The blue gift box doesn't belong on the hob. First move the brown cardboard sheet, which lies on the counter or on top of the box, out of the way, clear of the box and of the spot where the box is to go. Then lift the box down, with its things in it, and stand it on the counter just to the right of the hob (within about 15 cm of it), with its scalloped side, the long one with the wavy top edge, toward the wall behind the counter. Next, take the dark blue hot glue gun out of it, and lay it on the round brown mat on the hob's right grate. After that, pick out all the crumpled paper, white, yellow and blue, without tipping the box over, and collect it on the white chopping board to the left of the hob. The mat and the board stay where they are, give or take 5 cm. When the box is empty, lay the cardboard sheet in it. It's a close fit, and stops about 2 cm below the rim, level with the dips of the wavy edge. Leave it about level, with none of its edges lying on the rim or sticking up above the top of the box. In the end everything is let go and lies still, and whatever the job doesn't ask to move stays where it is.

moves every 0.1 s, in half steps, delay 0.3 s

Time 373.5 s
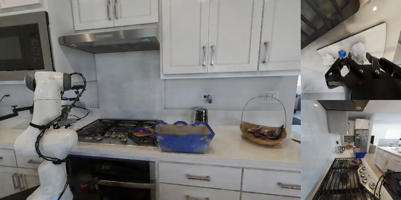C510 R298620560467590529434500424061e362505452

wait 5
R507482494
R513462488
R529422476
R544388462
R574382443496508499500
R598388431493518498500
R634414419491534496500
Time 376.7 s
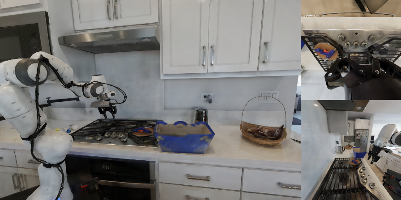C510 R422581524511596527403504522062e371495398

R677488464491526504500
R679490466491526504500
R682490467491526504500
R684492470488522501500
R683494471484518500500
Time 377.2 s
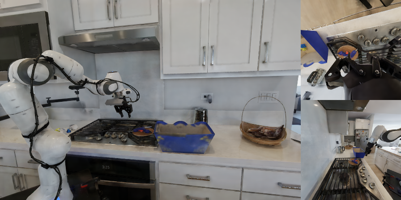C510 R455578515517596523410506543062e376494404

R686498474477510500500
R686500476473504499500
R690502477470500497500
R693504478470498497500
R693506478470498497500
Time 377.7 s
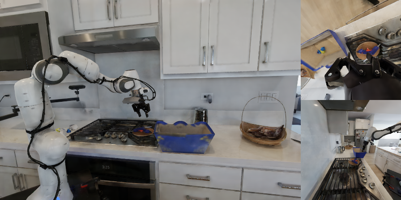C510 R492576507522597513418511556062e389495420

R695506478468498496500
R695504480468498496500
R696504482468498496500
R680506486470498495500e645636588
R667510489472496497500e646654576
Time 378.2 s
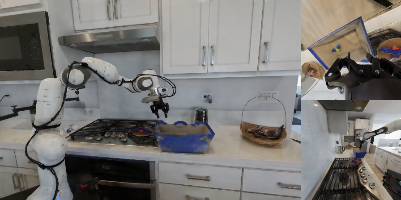C510 R523577501526597499420522556062e405503435

R629528497479496497500
R600544503484496500500
R561548511490496501500
R531546515492494502500
R510524514497494503500
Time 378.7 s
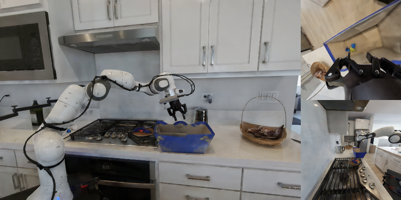C510 R552581495529594484422533553062e426521448

R502502514499494502500
R499488511498494501500
R498484509500494500500
R496488509499494502500
R496490507499494502500
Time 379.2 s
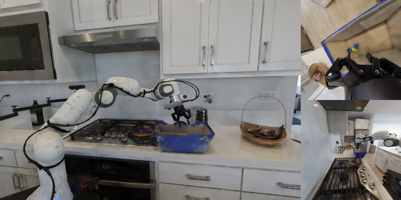C510 R558590495529594481422535552062e433531451

R496492507
R495496505
R495500503
R497502503
R498504501
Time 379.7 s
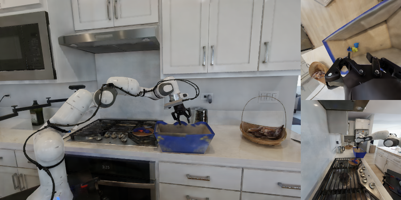C510 R559588496530594481421535551062e433531451

hold
hold
hold
hold
hold
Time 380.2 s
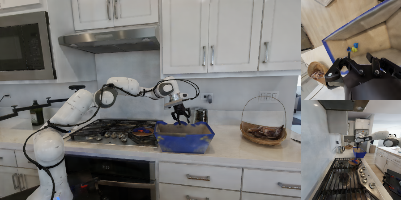C510 R558588496529594481420535550062e433531451

R503518497502500499495
R509536494502500499495
R520574489502500499491
R531606484502500499495
R536618480501500498492
R537618482
R532602488
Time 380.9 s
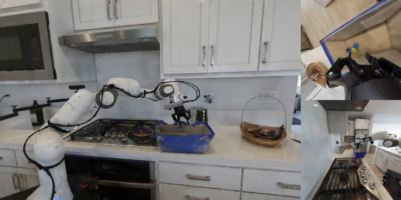C510 R559595495528594481420534550052e434533452

R527584491
R521568494
R519558495
R519554495
R521554494
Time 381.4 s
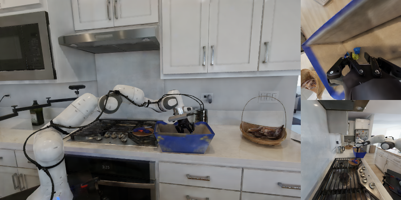C510 R564613492528594480420534550048e438540452

R522550496
R520546497
R517530502
R514516507
R513506509
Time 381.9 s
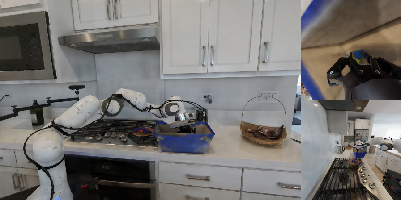C510 R567623489527594479420534550048e440544452

R511500510
R510500508505500497460
R508502508503500497460
R507502504503500497460
R505502503502500499465
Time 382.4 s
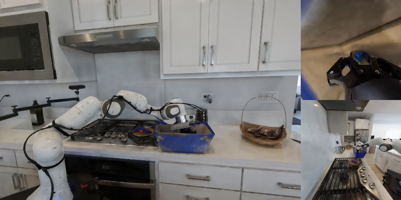C510 R568626489528594480420534550047e441546452

R502502501502500499474
R501502502500500500474
R501500502500500500474
hold
hold
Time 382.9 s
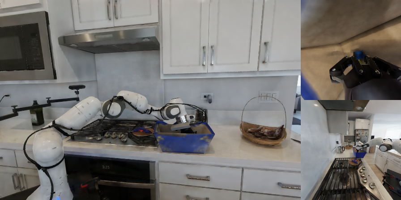C510 R569626490529594481421534550026e442547452

hold
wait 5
R490482503
R485462506
R475432509
R466406511
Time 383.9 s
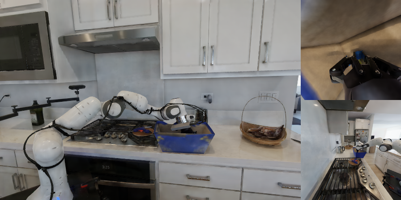C510 R569626490529594482421534550026e442547452

R457366509
R452338506
R449318501
R450310499
R444330498
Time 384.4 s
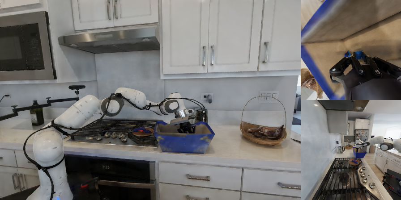C510 R567614494530594483421534551026e440542452

R439354497494500502490
R416396503499498502490
R396428505503498505490
R356464505508498508490
R322486505515498511490
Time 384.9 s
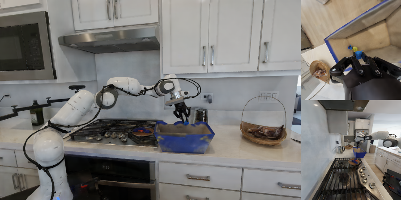C510 R558580498530594485421533551026e432529450

R295500508519498509490
R275510507523498510490
R261516505524498512490
R256522502526498512490
R259522503526498512490
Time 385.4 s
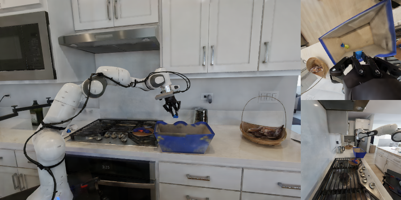C510 R539574504527596493418527551026e419514445

R263520504527500509490
R267520503525498510490
R272522504525496508490
R276524505518488506490
R280524506513480503490
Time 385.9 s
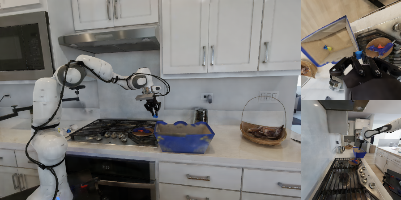C510 R503574511521598508415514551026e397498430

R283526509509476502490
R288526510509474502490
R292526511509474502490
R298528510507474502490
R300528511507474502490e435510424
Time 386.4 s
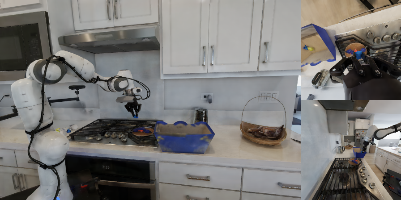C510 R466577518515597518409506541026e381494414

R304528510506474500490e442510430
R307528511506474500490
R310530510506474500490
R312530510506474500490
R317532511506474500490
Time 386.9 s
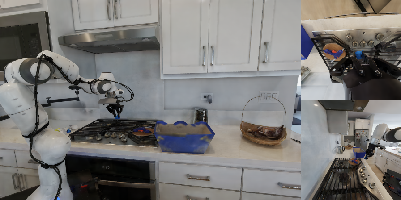C510 R429579525509597523403503523026e371494404

R317532513506474500490
R320534514506474500490
R322536514509466504490
R322536516512458507490
R325540519515448509490
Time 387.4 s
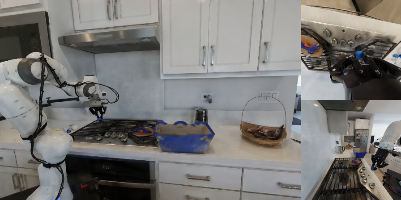C510 R394583532503596527400502503026e368495399

R328544520515442511490
R329548524515438511490
R329550526516436512490
R330550528518434512490
R329546532518434512490
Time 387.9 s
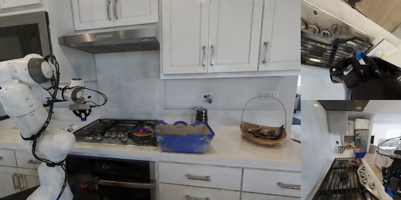C510 R358586538488593534404497473026e369494401

R330544536518434512490
R329544541517434510490
R330546545517434510490
R328546547520434511490
R333554550520434511490
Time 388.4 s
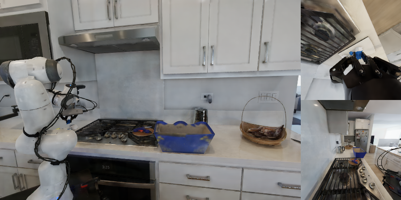C510 R324592542465587534423494436026e371494414

R338560551520434511490
R350574550514452507490
R362586549507470504490
R383592543504486501490
R403596540504494499490
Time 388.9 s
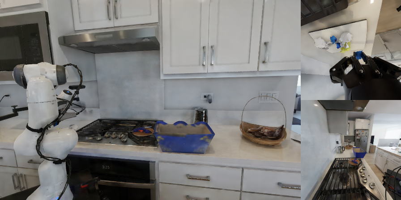C510 R292599549446580525456498410025e365498435

R433590530
R457582524
R479568516
R492556510
R499536504
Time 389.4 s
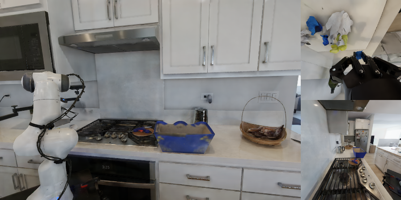C510 R272615555442579520465498407025e357507453

R502520499
R504508499
R505504497
R505502497
R507504494
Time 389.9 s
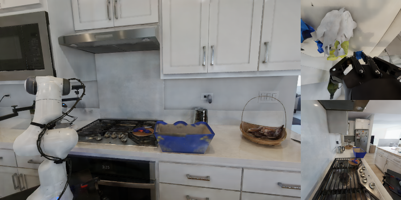C510 R270623557442579520464498407025e355512460

R507506494
R506506492
R506506492
R506504492
R505500495
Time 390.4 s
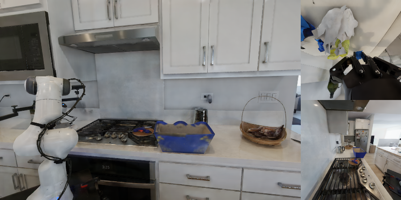C510 R270623557442579521465499406025e355512460

R503498497
R501496498
R501494498
R501494498
R501494498
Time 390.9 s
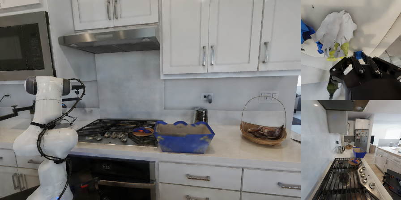C510 R271624557443579521465500406025e355512460

R501496498
hold
hold
hold
hold
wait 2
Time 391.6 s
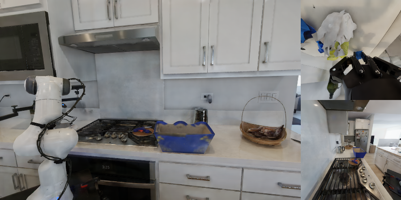C510 R271623557443579522465500406025e355511459

R500500500501500502518
R498500501501500502518
R501500502500500500518
R501500502500500500511
hold
hold
